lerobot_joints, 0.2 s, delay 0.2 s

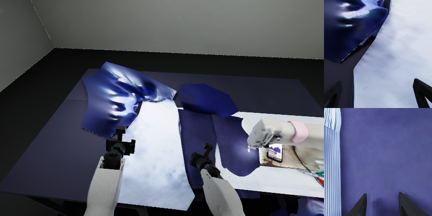R joints 3 -3 12 83 -36 -25 -19, 589 -121 25, 75 11 -66, -19 -91 -36, 40. L joints -5 8 -1 -99 0 39 0, 607 272 151, 81 5 -58, -3 -99 -13, 89. Torso joints -170. Base. Camera 157 61 865, 69 1 -72, 1 -100 -1
{"right_j1.pos": 3.3, "right_j2.pos": -2.8, "right_j3.pos": 11.7, "right_j4.pos": 83.1, "right_j5.pos": -36.4, "right_j6.pos": -24.5, "right_j7.pos": -18.7, "right_grip.pos": 44, "left_j1.pos": -5.0, "left_j2.pos": 8.2, "left_j3.pos": -0.9, "left_j4.pos": -98.5, "left_j5.pos": 0.3, "left_j6.pos": 39.2, "left_j7.pos": 0.1, "left_grip.pos": 99, "t1.pos": -170.0, "forward.pos": 0.0, "left.pos": 0.0, "turn_left.pos": 0.0}

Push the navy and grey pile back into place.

{"right_j1.pos": 2.6, "right_j2.pos": -1.8, "right_j3.pos": 11.4, "right_j4.pos": 81.7, "right_j5.pos": -37.3, "right_j6.pos": -23.2, "right_j7.pos": -17.4, "right_grip.pos": 44, "left_j1.pos": -5.0, "left_j2.pos": 8.2, "left_j3.pos": -0.9, "left_j4.pos": -98.5, "left_j5.pos": 0.3, "left_j6.pos": 39.2, "left_j7.pos": 0.1, "left_grip.pos": 99, "t1.pos": -170.0, "forward.pos": 0.0, "left.pos": 0.0, "turn_left.pos": 0.0}
